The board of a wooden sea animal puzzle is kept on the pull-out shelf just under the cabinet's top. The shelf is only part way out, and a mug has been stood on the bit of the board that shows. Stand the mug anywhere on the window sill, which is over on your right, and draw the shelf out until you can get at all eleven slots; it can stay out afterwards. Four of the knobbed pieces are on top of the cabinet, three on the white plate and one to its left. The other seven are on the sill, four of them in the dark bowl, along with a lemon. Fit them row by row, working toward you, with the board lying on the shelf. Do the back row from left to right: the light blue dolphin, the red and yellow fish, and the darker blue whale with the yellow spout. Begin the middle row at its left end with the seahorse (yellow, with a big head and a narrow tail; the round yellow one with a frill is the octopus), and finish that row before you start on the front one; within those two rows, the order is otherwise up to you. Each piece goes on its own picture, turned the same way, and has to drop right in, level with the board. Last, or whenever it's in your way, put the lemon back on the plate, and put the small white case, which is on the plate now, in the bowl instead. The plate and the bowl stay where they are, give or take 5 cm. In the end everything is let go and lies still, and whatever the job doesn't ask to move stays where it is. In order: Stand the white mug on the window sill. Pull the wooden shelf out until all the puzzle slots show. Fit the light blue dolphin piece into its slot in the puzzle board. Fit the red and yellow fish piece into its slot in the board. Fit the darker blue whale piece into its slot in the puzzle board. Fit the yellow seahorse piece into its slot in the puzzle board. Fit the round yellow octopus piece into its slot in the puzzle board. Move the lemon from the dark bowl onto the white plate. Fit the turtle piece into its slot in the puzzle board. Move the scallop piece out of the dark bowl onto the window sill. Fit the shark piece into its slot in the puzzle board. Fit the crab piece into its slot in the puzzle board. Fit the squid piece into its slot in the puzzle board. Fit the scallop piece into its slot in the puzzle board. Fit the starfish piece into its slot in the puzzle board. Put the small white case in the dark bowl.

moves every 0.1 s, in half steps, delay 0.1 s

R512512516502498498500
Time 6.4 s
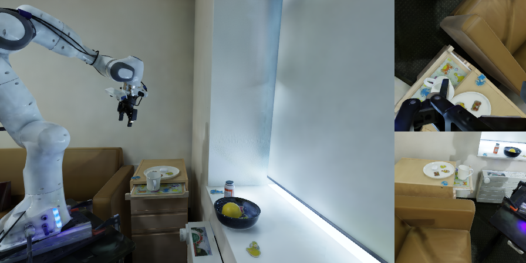C507 R404523513473595516429469563088e355444404

R524522530505494497500
R543562550513486492486
R555598566520476489486
R563634571526468485473
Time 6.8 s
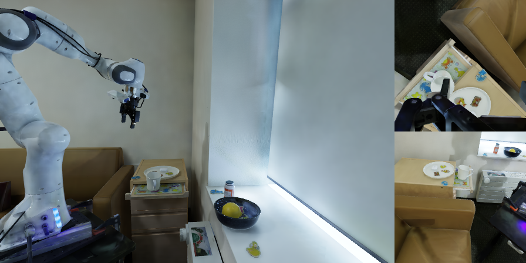C507 R408527517476595519426469560082e357443407

R563656571531462482482
R561666567533458478474
R556668564534456472482
R548668563532456470491
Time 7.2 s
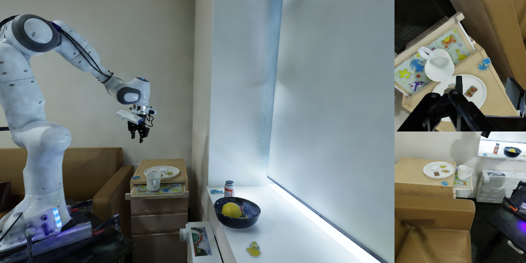C507 R417550527480593530414469540054e365442419

R540662560531458468500
R530620543522468475500
R527616540518472474500
R522576531513480482500
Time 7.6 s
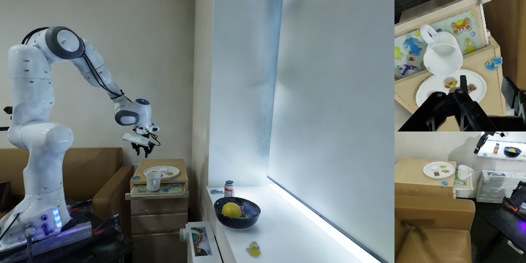C507 R421575534486590541404477518049e374444437

R523584539517478480500
R521566537512482484500
R517582541513482482500
R514596544513484482500
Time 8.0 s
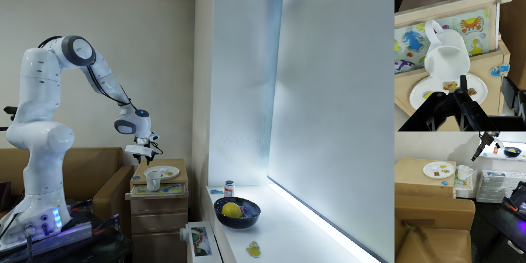C507 R422585537488588546402482509049e378447447

R512588544510488485500
R514578542506490489500
R519548535503494490500
R520524527503498492500
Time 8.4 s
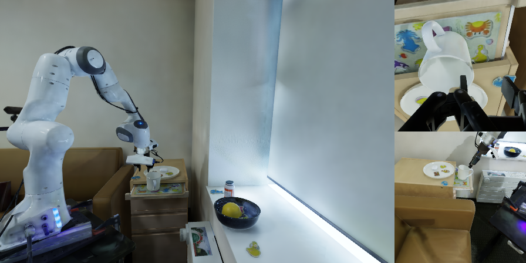C507 R422597541490587548401487502049e381453458

R517506521503500494500
R514496514
R512494512
R513494510
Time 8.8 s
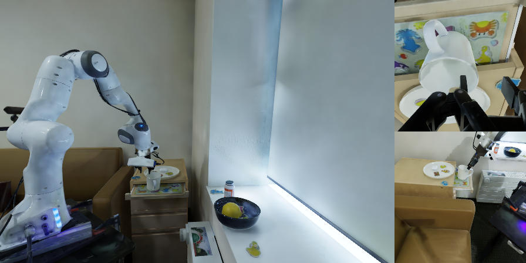C507 R423600543491587548401488502049e383455462

R509496507
R505498505
hold
hold
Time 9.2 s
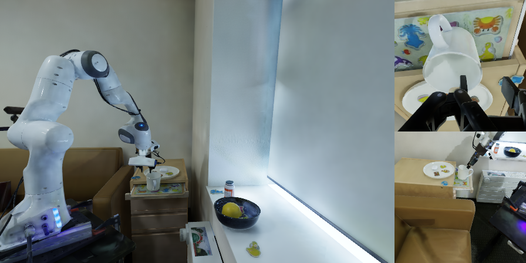C507 R424599544492587549401490502049e383455462

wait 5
R499514510500492502500
R498526518497486504500
R494548529497486506500
R491566539497488506500
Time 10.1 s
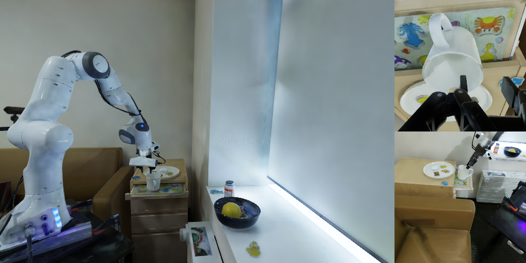C507 R424601546491587549400490498049e384457464

R491568537499492506500
R491562535499494506500
R494546527501496504500
R497530524
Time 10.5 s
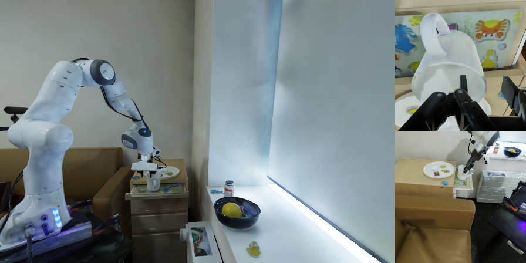C507 R423609549488588547401489496049e386462470

R498516518
R498508514
R497504510
R497502508
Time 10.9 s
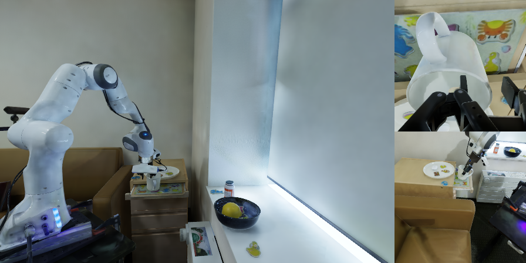C507 R422613552488587547401489495049e387465473

R497500506
R497498504
R497498504502498502460
R496498501502498502460
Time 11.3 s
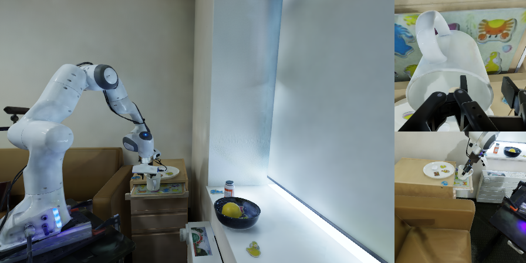C507 R423613552488587547401489495047e388465473

R496498501501498504460
R496498501501498504463
R498498500502498502472
R500498500500500500481
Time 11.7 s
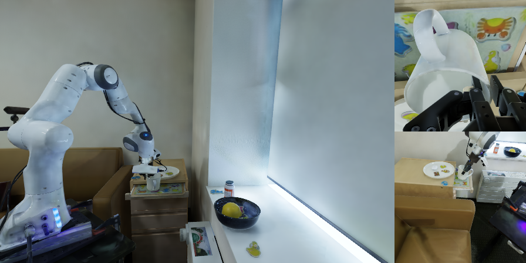C507 R422613552487587548401488495015e388466473

R498498500500500500490
R498500500498500500491
R498500500498500500492
R498500500498500500492
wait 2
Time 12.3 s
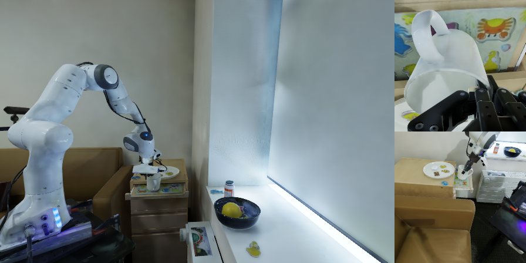C507 R422613552487587548401488494009e388465473

hold
hold
hold
hold
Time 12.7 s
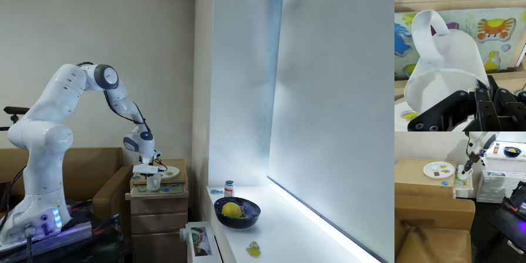C507 R422613552486587548401488494009e388465473

hold
hold
hold
hold
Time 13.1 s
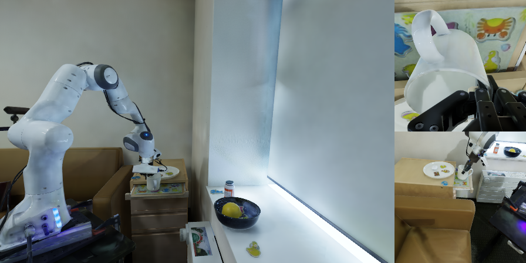C507 R422613553487587547401488495009e388465473

hold
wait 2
R500496498
R500490498
R501464496
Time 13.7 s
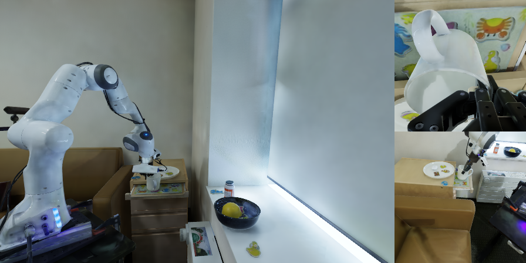C507 R422613553487587547401488495009e388465473

R501438496
R534412472500506500492
R568394449500510500492
R603384423498514500492
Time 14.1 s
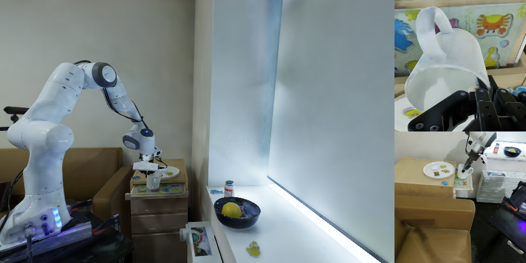C507 R424609552487588545401488496008e387463471

R620382410498516502492
R622386404500518502492
R618392403500520502492
R616396405500522502492
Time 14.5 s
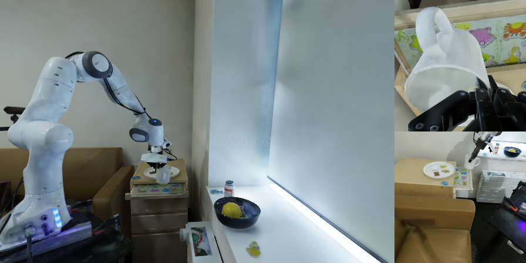C507 R443595540493590543401490505008e387456461

R616400407498522502492
R619404413498522502492
R624408418498522502492
R635414426498524500492
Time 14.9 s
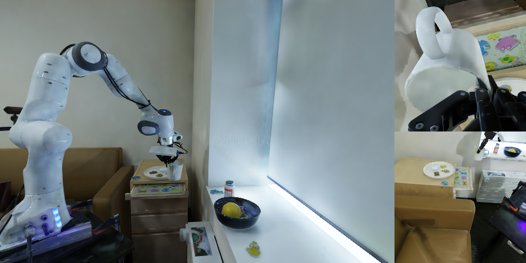C507 R464583525499592539402491518008e388452451

R646418435498524498492
R655428443498526498492
R660436450498526498492
R672450457498526498492
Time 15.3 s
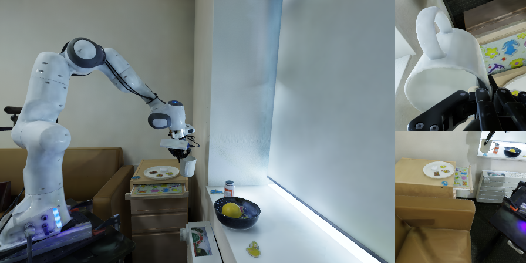C507 R482574515505593537405493530008e390451448

R679462464496524497492
R687476473496524497492
R693484480494524497492
R698494487495522495492
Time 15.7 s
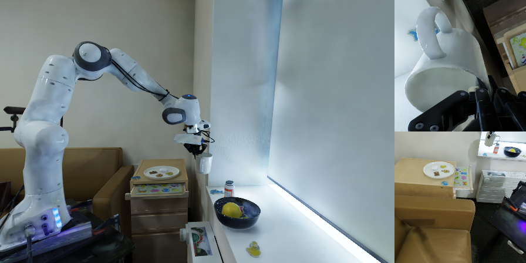C507 R505568508511593535410495543008e398456451

R701500491495522495492
R702512496497522495492
R702518496497520495492
R700536497499518496492
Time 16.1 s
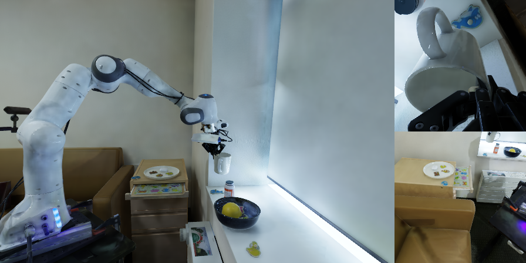C507 R530568506518594530416498555008e410468457

R696550499499518494492
R671572502501516494492
R645590506503512496492
R602590508503508496492
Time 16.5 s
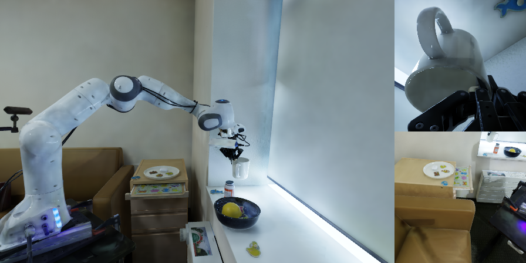C507 R554576504523594526423501563008e425488460

R571580510505506497492
R547556509505502497492
R535532509506500497492
R532516504508500497492
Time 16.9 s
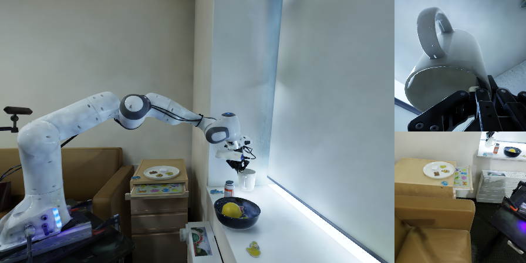C507 R561591505523595523425502566008e432505460

R528508500509500495492
R527506496509500495492
R527508496509500495492
R525506495509500495492
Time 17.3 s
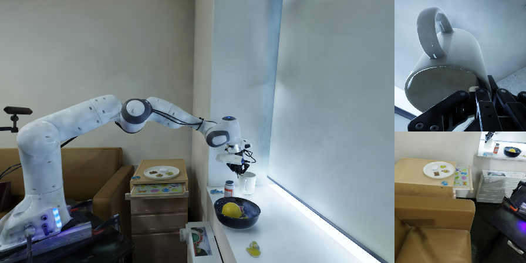C507 R561596505523595523425502566008e433509459

R527504498509500495492
R527502496509500495492
R527498498509500495492
R527496496509500495492
